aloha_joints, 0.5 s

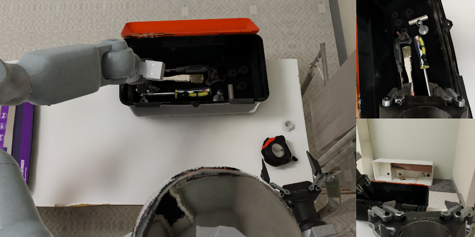R joints -124 75 36 133 10 7 -3, 296 -215 308, 95 14 -28, 15 -99 3, 101. L joints -26 -62 96 -76 -39 16 21, 564 77 128, 26 -30 -92, -94 15 -31, 36. Camera 24 27 1269, 35 0 -94, -1 -100 0
[-0.449, -1.085, 1.683, -1.331, -0.677, 0.278, 0.364, 0.36, -2.166, 1.314, 0.624, 2.324, 0.169, 0.125, -0.047, 1.00]

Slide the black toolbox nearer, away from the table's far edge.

[-0.451, -1.006, 1.691, -1.556, -0.624, 0.444, 0.225, 0.33, -2.166, 1.314, 0.624, 2.324, 0.169, 0.125, -0.047, 1.00]
